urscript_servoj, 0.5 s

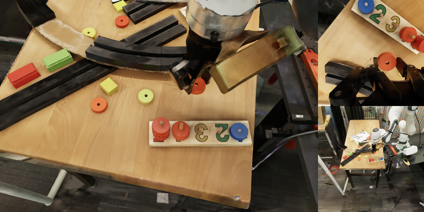R joints 17 3 -4 -147 0 152 71, 446 107 95, 2 2 -100, 84 55 3, 37. Camera 519 388 544, 0 -46 -89, -100 -1 0
servoj([0.2987, 0.0492, -0.0665, -2.5649, -0.0078, 2.6490, 1.2340])
rq_move(140)

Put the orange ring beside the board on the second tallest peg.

servoj([0.3242, 0.1387, 0.0020, -2.4398, -0.0273, 2.5920, 0.8894])
rq_move(192)
